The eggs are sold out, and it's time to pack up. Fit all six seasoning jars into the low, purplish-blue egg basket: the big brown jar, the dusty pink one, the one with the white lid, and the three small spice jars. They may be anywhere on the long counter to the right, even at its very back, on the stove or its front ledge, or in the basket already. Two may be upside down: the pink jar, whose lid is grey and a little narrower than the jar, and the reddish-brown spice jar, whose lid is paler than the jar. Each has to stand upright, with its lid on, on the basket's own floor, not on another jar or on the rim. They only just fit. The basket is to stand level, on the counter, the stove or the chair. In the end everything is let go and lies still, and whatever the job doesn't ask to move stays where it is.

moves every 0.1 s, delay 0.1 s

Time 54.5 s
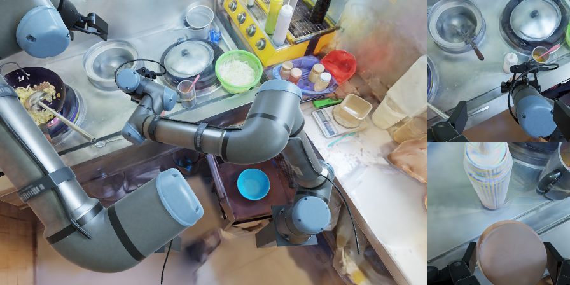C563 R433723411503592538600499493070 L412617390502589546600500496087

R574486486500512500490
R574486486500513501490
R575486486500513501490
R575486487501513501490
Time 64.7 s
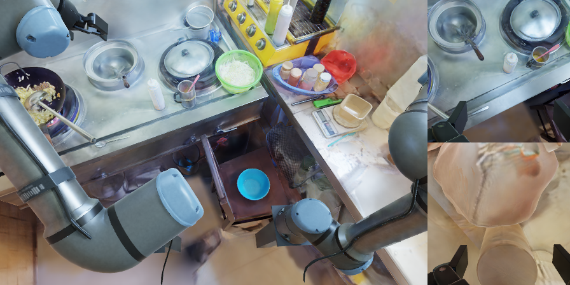C563 R713716370500600500403500525087 L412617390502589546600500496087

R504519512
R502516510
R502516510
R502515510
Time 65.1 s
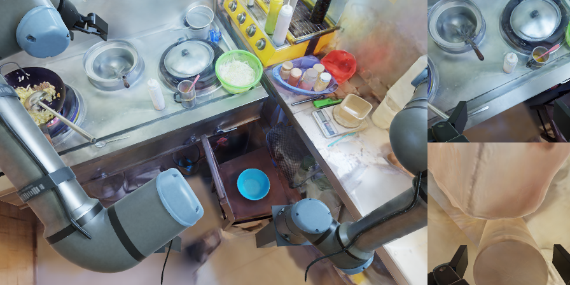C563 R714722374500600500403500525087 L412617390502589546600500496087

R502515510
R502513509
R502511509
R501506505
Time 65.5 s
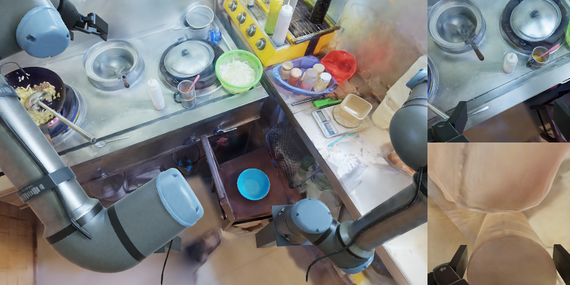C563 R715727377500600500403500525087 L412617390502589546600500496087

R501503503
hold
hold
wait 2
R500499501500500500460
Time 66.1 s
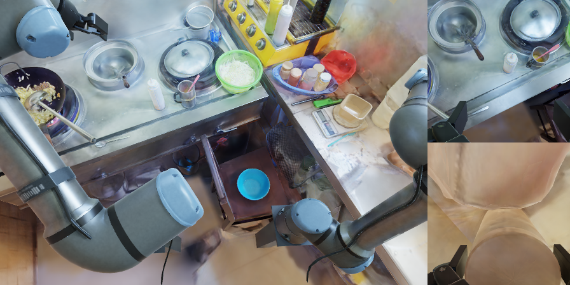C563 R715728378500600500403500525087 L412617390502589546600500496087

R500499501500500500460
R500499500500500500460
R500500500500500500460
R500500500500500500460
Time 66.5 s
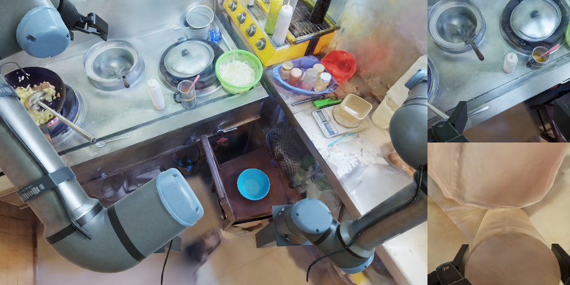C563 R715728378500600500403500525084 L412617390502589546600500496087

R500500500500500500460
R500494500
R500488500
R500479500
R500473500
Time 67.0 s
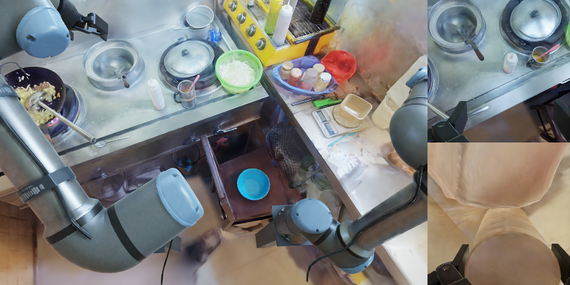C563 R715726378500600500403500525084 L412617390502589546600500496087

R500470500
R500471501
R500471501
R500471501
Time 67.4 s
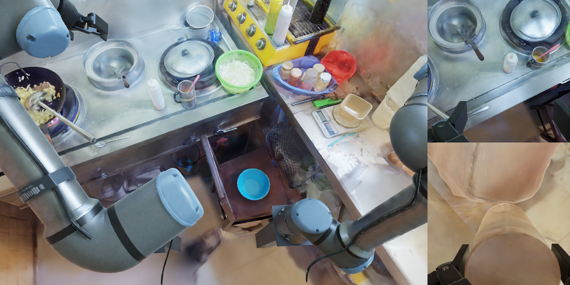C563 R715716378500600500403500525084 L412617390502589546600500496087

R500471500
R500471500
R500470500
R500468500
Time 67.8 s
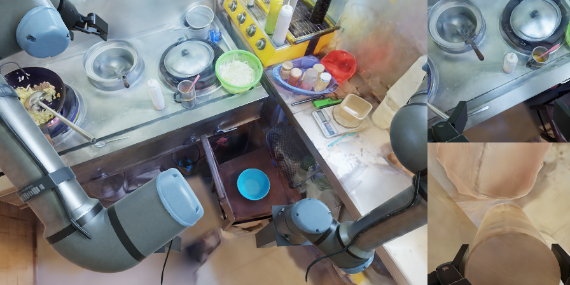C563 R715705378500600500403500525084 L412617390502589546600500496087

R500460498
R499452497
R494446485
R489446474
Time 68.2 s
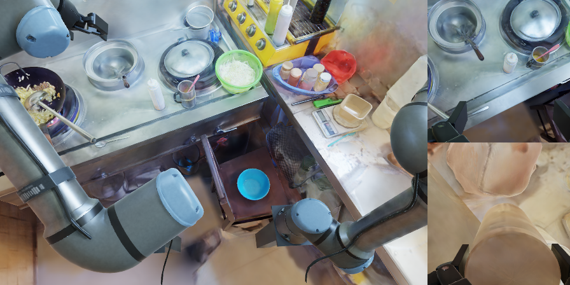C563 R714690377500600500403500525084 L412617390502589546600500496087

R477456474
R468465484
R455486502
R449499514
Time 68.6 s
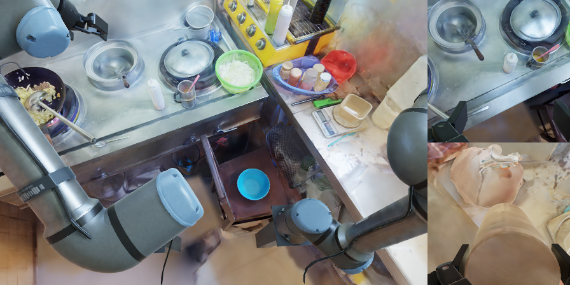C563 R706678370500600500403500525084 L412617390502589546600500496087

R443512530
R443515537
R444515546500498500490
R447512549500497500490
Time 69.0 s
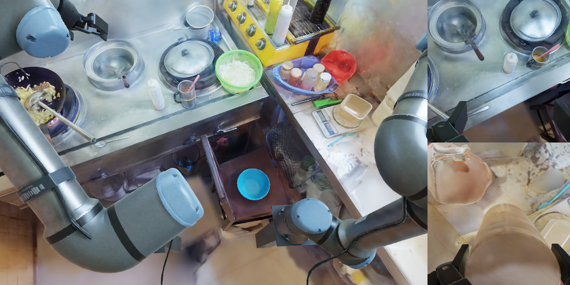C563 R683683382500600500403500525084 L412617390502589546600500496087

R450508554500495500490
R452506556500495500490
R455504559500494500490
R456502561501494500490
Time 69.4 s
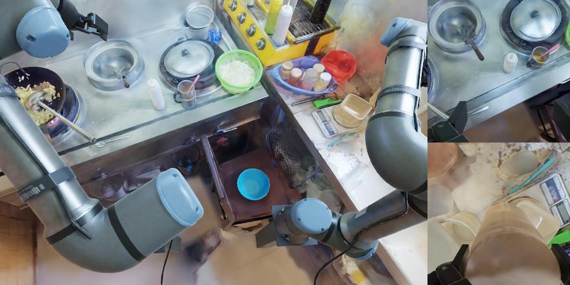C563 R667685399500600499402500519084 L412617390502589546600500496087

R458501561501494500490
R459500562500494500490
R459500562500493500490
R459502562500493500490
